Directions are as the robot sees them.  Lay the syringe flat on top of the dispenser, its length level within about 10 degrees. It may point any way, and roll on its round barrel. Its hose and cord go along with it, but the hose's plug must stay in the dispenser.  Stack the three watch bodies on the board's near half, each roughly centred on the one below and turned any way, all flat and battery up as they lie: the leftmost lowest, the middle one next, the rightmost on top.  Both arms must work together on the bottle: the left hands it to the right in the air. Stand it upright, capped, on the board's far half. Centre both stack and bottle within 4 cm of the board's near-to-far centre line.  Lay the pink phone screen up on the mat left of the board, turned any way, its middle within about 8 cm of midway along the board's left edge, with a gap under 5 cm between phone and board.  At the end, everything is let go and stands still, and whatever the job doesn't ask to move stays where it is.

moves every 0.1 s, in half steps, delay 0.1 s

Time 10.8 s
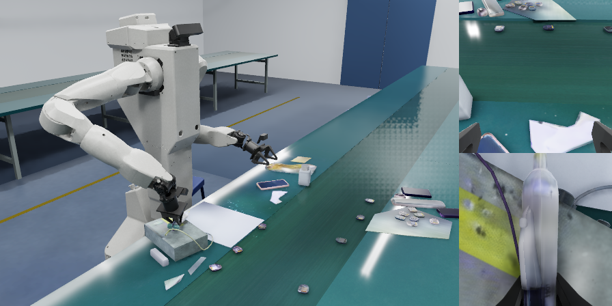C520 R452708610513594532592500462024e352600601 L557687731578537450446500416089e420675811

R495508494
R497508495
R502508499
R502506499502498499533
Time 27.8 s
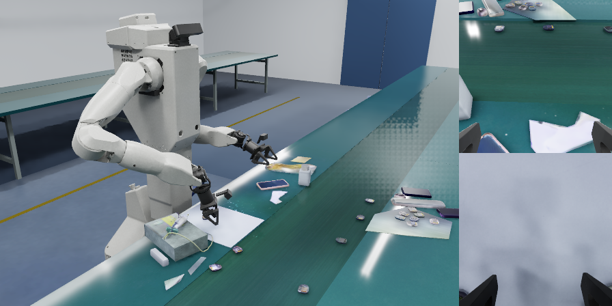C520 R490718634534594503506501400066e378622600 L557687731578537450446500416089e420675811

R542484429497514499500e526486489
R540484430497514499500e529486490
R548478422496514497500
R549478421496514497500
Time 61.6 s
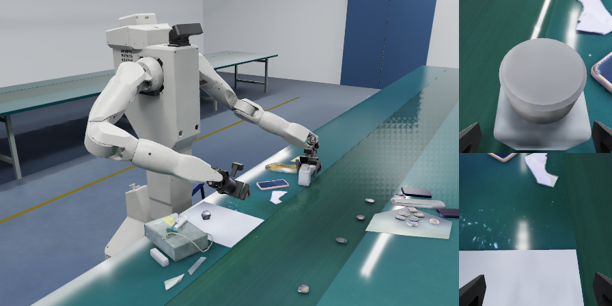C520 R515691647544560567583501444084e390620598 L603716755472556422406501534089e520651829

L496506497501500502460
L497504499501500502471
L496504497500500500492
L496504497500500500493
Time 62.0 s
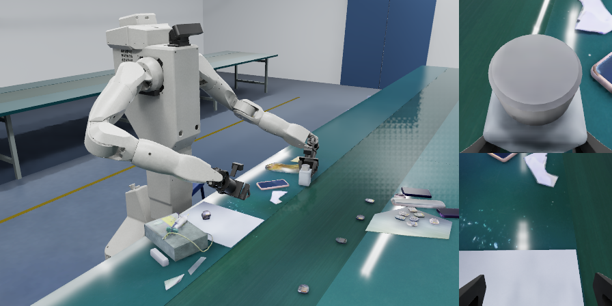C520 R515691647544560567583501444084e390620598 L602717754472556422406501534054e520651829

L497504499500500500493
L497504499500500500493
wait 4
L495478494500500500504
L493456490
L474450475
L466452464498504501500
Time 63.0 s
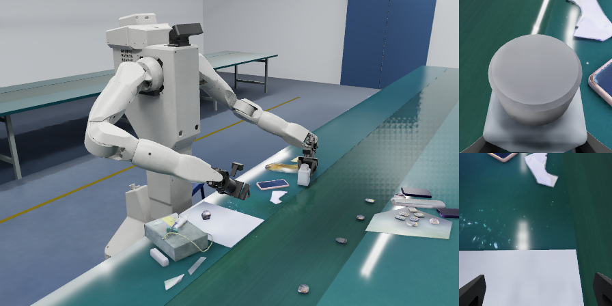C520 R515691647544560567583501444084e390620598 L600715751472557423406500534054e519651830

L457464452
L452478446498506501500
L451484449498506501500
L452486450500506500500
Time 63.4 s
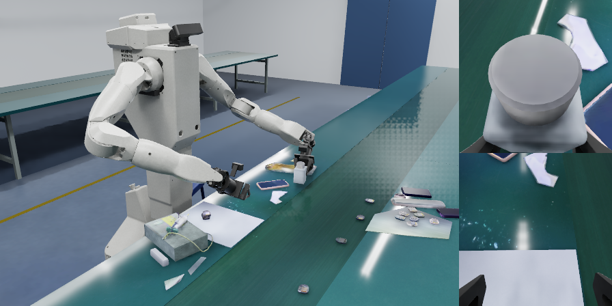C520 R515691647544560567583501444084e390620598 L593709743471557423407501536054e516651834

L449488445498506501500
L448490441498508501500
L447490440499506503500
L447488440498506501500
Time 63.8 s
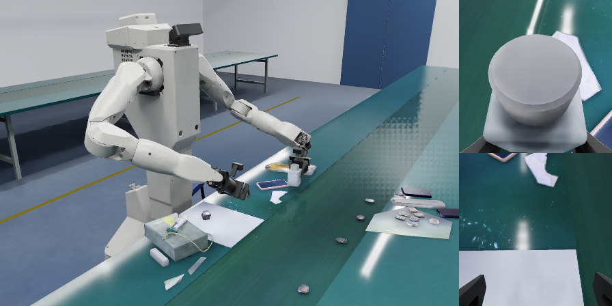C520 R515691647544560567583501444084e390620598 L584708732468557424408501539054e514653834

L448486439498506501500
L449486441498506501500
L449484441498506501500
L449484441496506502500
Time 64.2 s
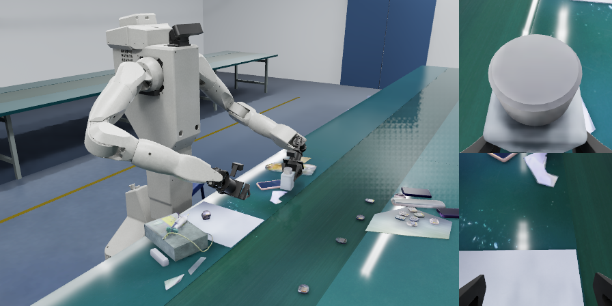C520 R515691647544560567583501444084e390620598 L574708720466557425409500541054e512656831

L449486441498506501500
L449486441498506501500
L450482438498506501500
L454480436496506500500e490524467
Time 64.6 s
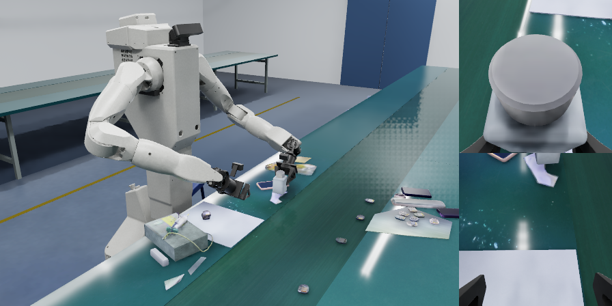C520 R515691647544560567583501444084e390620598 L563708710463558427410499544054e510659828

L456478435496506500500e489524465
L454480436496506502500
L452480437498506501500
L452480437497506499500
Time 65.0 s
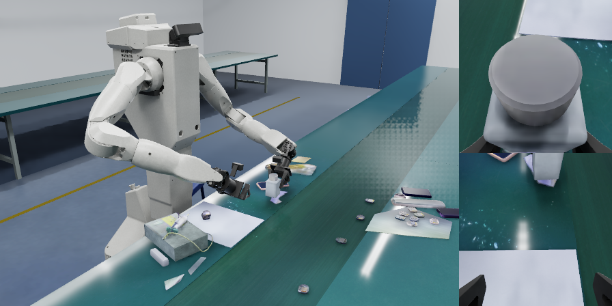C520 R515691647544560567583501444084e390620598 L554707698461557428412500547054e508663822

L452478437496506500500
L452478437496506502500
L454480436498506501500
L454478436497506499500
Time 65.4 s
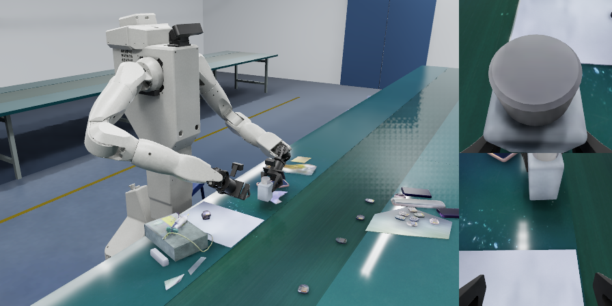C520 R515691647544560567583501444084e390620598 L544706687459557429413500550054e507667816

L454478436497506499500
L454478436496506502500
L457480443496506502500
L473480460
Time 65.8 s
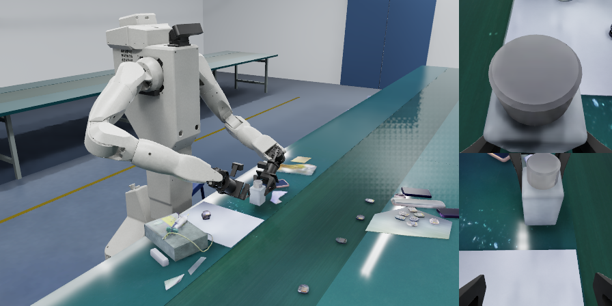C520 R515691647544560567583501444084e390620598 L535705675457557430415500552054e506669808

L479482468
L483484471
L484486472500504500500
L482482473
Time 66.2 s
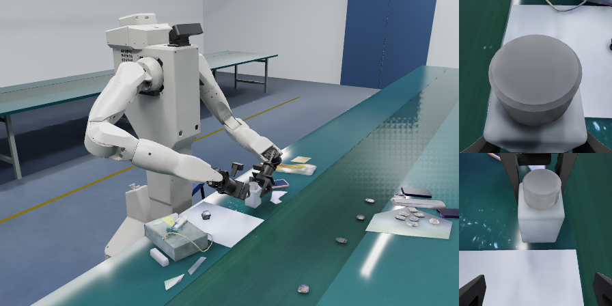C520 R515691647544560567583501444084e390620598 L530705669457557430415500553054e505671804

L485486479
L490488485
L494488488
L493488486
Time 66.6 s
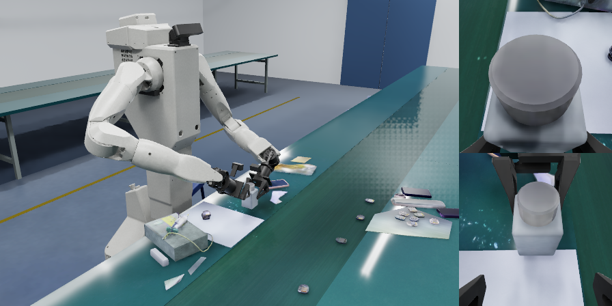C520 R515691647544560567583501444084e390620598 L527704665455557431416500554054e504672801

L493488486498502501500
L491488487
L495490491
L503490496
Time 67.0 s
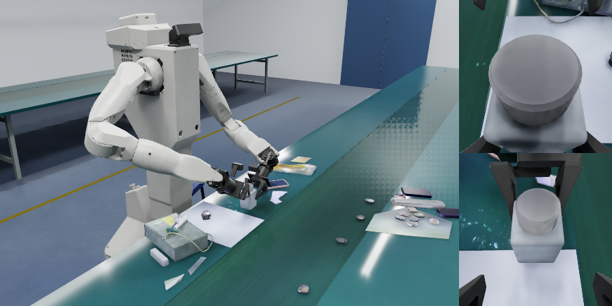C520 R515691647544560567583501444084e390620598 L525704663455557431416500554054e504672799

L504490500
L504490500
L504492500
L502492499
L500494500
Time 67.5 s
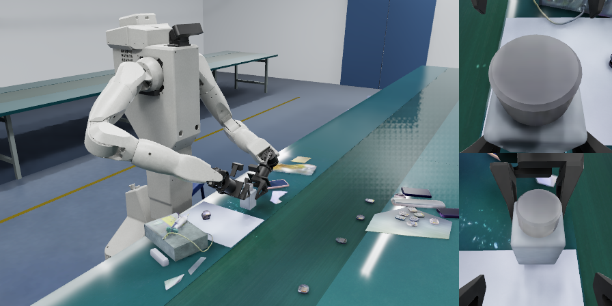C520 R515691647544560567583501444084e390620598 L525703663455557431416500555054e504672799

L501496502
hold
hold
hold
